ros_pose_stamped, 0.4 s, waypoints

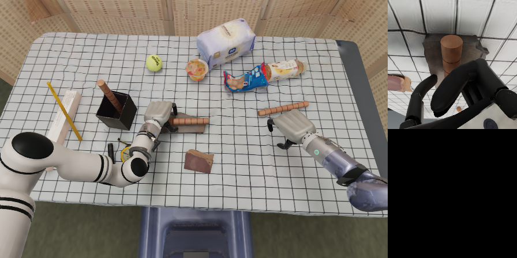R 369 -261 86, -10 25 -96, 93 36 0, 45, tips -9 87 125, -20 125 145, -22 77 84, -37 81 73, -51 82 59. L 448 82 34, 2 -55 -84, 100 4 0, 52, tips -2 83 132, 15 130 149, 16 79 82, 31 83 70, 47 86 60. Camera 142 7 739, 36 1 -93, 1 -100 -1
right_pose: {position: {x: 0.3690, y: -0.2615, z: 0.0860}, orientation: {x: -0.558, y: -0.818, z: -0.077, w: 0.113}}
right_gripper: {position: 0.0448}
right_thumb: {thumb_x: -0.0086, thumb_y: 0.0867, thumb_z: 0.1255}
right_index: {index_x: -0.0202, index_y: 0.1254, index_z: 0.1453}
right_middle: {middle_x: -0.0216, middle_y: 0.0769, middle_z: 0.0845}
right_ring: {ring_x: -0.0372, ring_y: 0.0815, ring_z: 0.0731}
right_little: {little_x: -0.0510, little_y: 0.0817, little_z: 0.0588}
left_pose: {position: {x: 0.4483, y: 0.0818, z: 0.0340}, orientation: {x: 0.664, y: 0.691, z: -0.199, w: 0.207}}
left_gripper: {position: 0.0524}
left_thumb: {thumb_x: -0.0019, thumb_y: 0.0834, thumb_z: 0.1317}
left_index: {index_x: 0.0154, index_y: 0.1301, index_z: 0.1487}
left_middle: {middle_x: 0.0160, middle_y: 0.0793, middle_z: 0.0817}
left_ring: {ring_x: 0.0314, ring_y: 0.0834, ring_z: 0.0703}
left_little: {little_x: 0.0471, little_y: 0.0864, little_z: 0.0598}

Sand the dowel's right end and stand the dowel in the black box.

right_pose: {position: {x: 0.3685, y: -0.2617, z: 0.0864}, orientation: {x: -0.559, y: -0.818, z: -0.077, w: 0.114}}
right_gripper: {position: 0.0499}
right_thumb: {thumb_x: -0.0083, thumb_y: 0.0878, thumb_z: 0.1241}
right_index: {index_x: -0.0202, index_y: 0.1246, index_z: 0.1452}
left_pose: {position: {x: 0.4468, y: 0.0816, z: 0.0300}, orientation: {x: 0.668, y: 0.688, z: -0.198, w: 0.203}}
left_gripper: {position: 0.0000}
left_thumb: {thumb_x: -0.0039, thumb_y: 0.0921, thumb_z: 0.1209}
left_index: {index_x: 0.0162, index_y: 0.1150, index_z: 0.1448}
